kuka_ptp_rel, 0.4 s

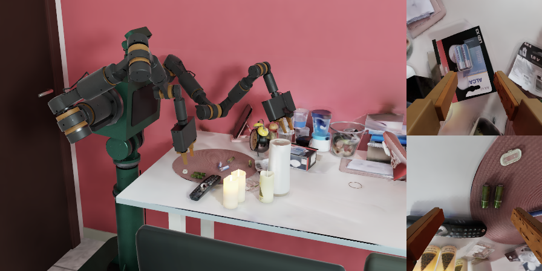R joints 35 90 140 111 102 -40 98, 317 -104 104, 10 11 -99, 0 99 11, 60. L joints -152 -119 101 -77 13 110 11, 651 204 163, 43 -12 -89, -50 -86 -13, 33. Camera 954 -1676 814, -32 88 -34, 94 34 0

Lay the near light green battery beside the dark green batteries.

R: PTP_REL {A1 13.12, A2 -12.78, A3 -3.49, A4 14.98, A5 -6.00, A6 6.61, A7 2.69}
R: GRIP(60.2)
L: GRIP(32.0)
